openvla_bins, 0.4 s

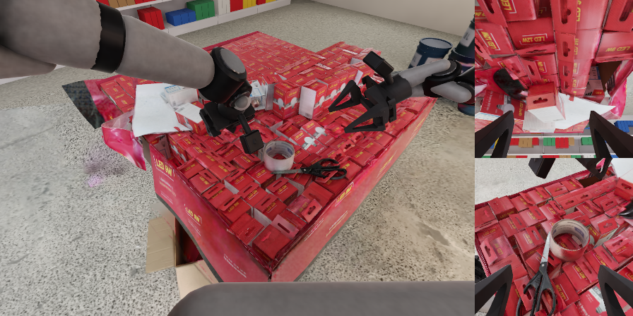R 235 -91 531, -85 46 27, -17 -72 68, 75. L -40 -80 595, -29 31 90, -80 44 -41, 67. Base. Camera 500, -1 -69 -73

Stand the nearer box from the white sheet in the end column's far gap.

128 128 128 128 128 128 214 102 93 178 145 89 87 218 128 128 128
